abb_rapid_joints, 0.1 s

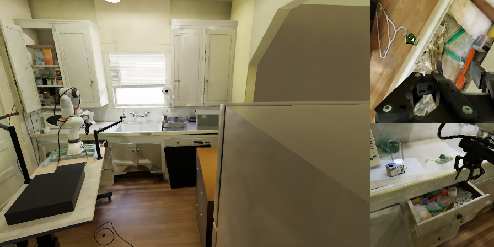R joints -1 -10 -15 -165 43 155 19, 347 -65 237, 16 29 -94, 95 23 23, 40. Camera -2189 -565 1070, 90 -33 -30, -35 -94 0
MoveAbsJ [-1.2,-9.6,-14.7,-165.1,43.1,155.3,18.5], vmax, fine, tool0;
g_MoveTo 39.8;

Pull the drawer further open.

MoveAbsJ [1.2,4.3,-15.4,-158.3,61.5,157.3,15.2], vmax, fine, tool0;
g_MoveTo 39.7;
